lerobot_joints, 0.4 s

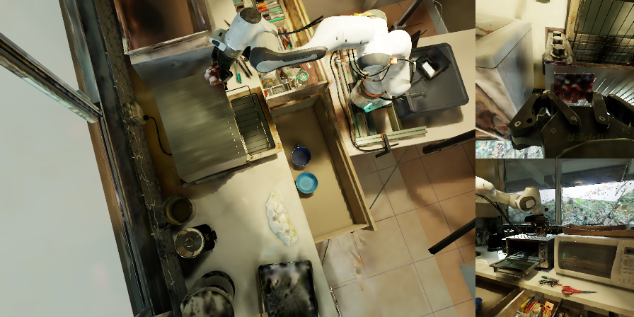R joints 3 22 -15 -76 17 122 -27, 775 -83 550, 42 9 -90, -19 98 1, 63. Camera 796 507 1773, -3 -18 -98, -98 19 0
{"j1.pos": 3.1, "j2.pos": 22.4, "j3.pos": -15.0, "j4.pos": -75.9, "j5.pos": 17.4, "j6.pos": 121.8, "j7.pos": -27.5, "grip.pos": 71}

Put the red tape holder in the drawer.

{"j1.pos": 2.9, "j2.pos": 22.8, "j3.pos": -15.1, "j4.pos": -73.5, "j5.pos": 16.8, "j6.pos": 119.6, "j7.pos": -26.4, "grip.pos": 25}
